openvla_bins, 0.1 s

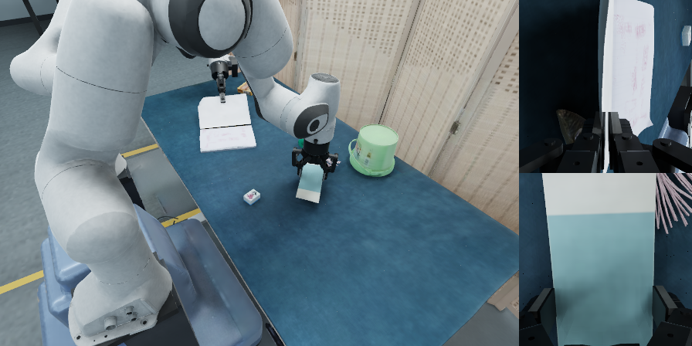R 169 5 949, 2 73 68, 96 17 -21, 65. L -156 -317 1253, 13 95 -28, 7 -29 -95, 3. Camera 692, -1 -73 -68

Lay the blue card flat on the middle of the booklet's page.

128 127 128 128 128 128 136 128 128 128 128 128 128 0
